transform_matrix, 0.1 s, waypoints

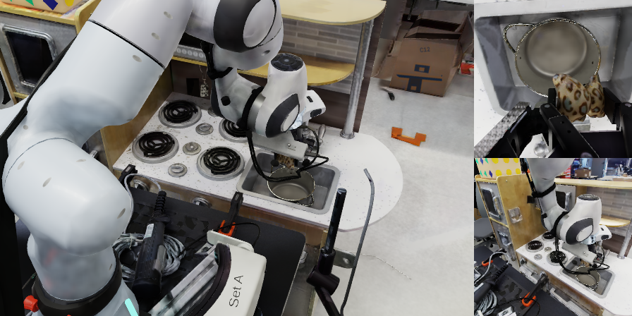R 622 -151 77, 20 0 -98, 4 100 0, 49. Camera -326 -386 974, 68 27 -68, 37 -93 0
matrix: -0.979 0.036 0.203 0.622 0.036 0.999 -0.004 -0.151 -0.203 0.004 -0.979 0.077; gripper: 0.049

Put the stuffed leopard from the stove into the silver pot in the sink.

matrix: -0.979 0.040 0.200 0.625 0.041 0.999 -0.003 -0.162 -0.200 0.005 -0.980 0.063; gripper: 0.010
